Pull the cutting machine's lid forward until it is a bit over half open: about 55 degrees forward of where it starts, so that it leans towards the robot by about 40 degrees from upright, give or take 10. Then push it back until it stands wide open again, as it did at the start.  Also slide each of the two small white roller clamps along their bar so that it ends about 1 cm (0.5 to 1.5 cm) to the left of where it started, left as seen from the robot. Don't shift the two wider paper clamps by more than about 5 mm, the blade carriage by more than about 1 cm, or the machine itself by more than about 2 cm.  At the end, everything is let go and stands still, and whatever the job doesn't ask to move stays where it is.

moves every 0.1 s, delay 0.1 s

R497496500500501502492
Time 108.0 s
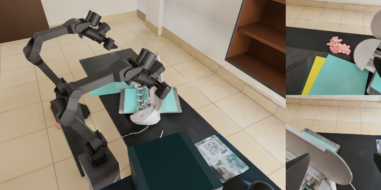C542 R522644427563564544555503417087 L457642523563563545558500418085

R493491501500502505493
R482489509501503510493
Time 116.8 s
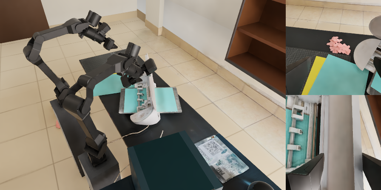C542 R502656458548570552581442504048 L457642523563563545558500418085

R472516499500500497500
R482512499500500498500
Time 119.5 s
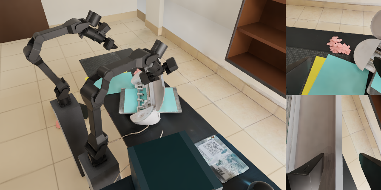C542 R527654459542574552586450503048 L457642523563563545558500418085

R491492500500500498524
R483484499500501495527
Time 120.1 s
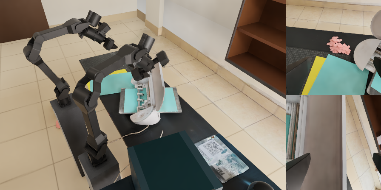C542 R516645459549570552581441504085 L457642523563563545558500418085

R484489499501500496500
R494495499
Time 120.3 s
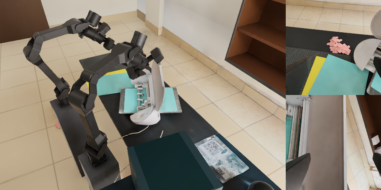C542 R512642459552568552578437504085 L457642523563563545558500418085

R499498499
hold
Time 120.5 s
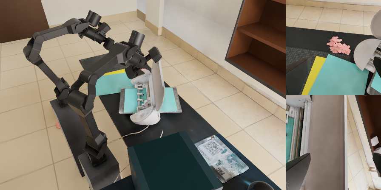C542 R511642459552567553577437504085 L457642523563563545558500418085

hold
hold
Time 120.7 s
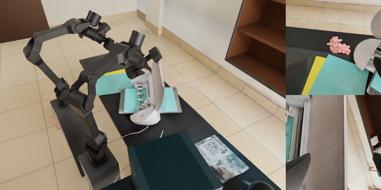C542 R511642459552567553577437504085 L457642523563563545558500418085

hold
hold
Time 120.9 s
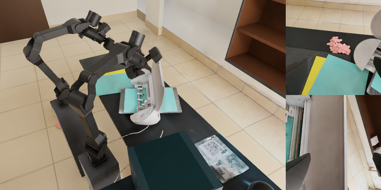C542 R511642459552567553577437504085 L457642523563563545558500418085

hold
hold
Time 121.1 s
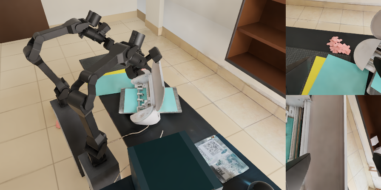C542 R511642459552567553577437504085 L457642523563563545558500418085

hold
hold
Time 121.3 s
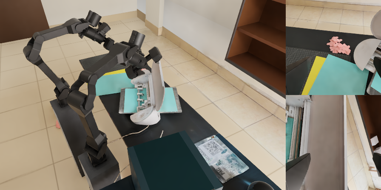C542 R511642459552567553577437504085 L457642523563563545558500418085

hold
hold
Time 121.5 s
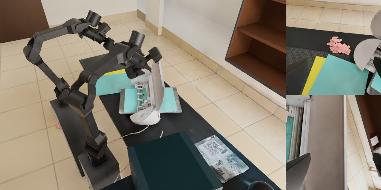C542 R511642459552567553577437504085 L457642523563563545558500418085

hold
hold
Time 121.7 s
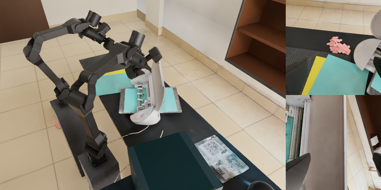C542 R511642459552567553577437504085 L457642523563563545558500418085

done
